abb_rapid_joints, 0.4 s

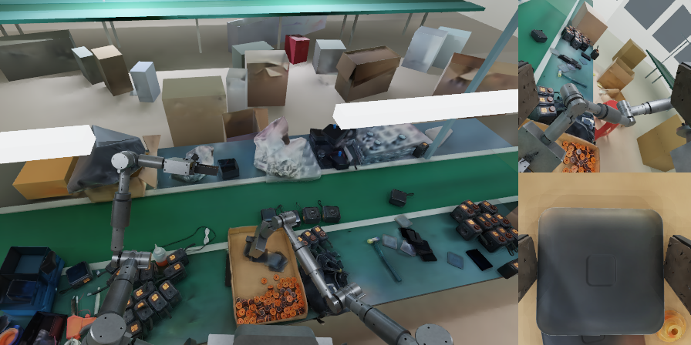R joints 154 -116 -80 -47 16 85 -47, 527 67 50, 9 36 -93, 98 -21 1, 73. L joints 25 79 -107 -75 -96 90 -2, 561 205 558, 0 -99 -15, -77 -10 64, 78. Camera -120 46 1252, 70 -1 -71, 2 -100 3
T_ROB_R: MoveAbsJ [154.3,-115.8,-79.8,-47.3,16.4,85.3,-47.4], vmax, fine, tool0;
T_ROB_R: g_MoveTo 73.4;
T_ROB_L: MoveAbsJ [24.5,78.8,-107.5,-75.5,-96.2,89.8,-2.1], vmax, fine, tool0;
T_ROB_L: g_MoveTo 78.0;

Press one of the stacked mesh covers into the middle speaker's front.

T_ROB_R: MoveAbsJ [152.6,-113.0,-77.7,-56.6,15.3,90.9,-41.1], vmax, fine, tool0;
T_ROB_R: g_MoveTo 69.0;
T_ROB_L: g_MoveTo 77.8;
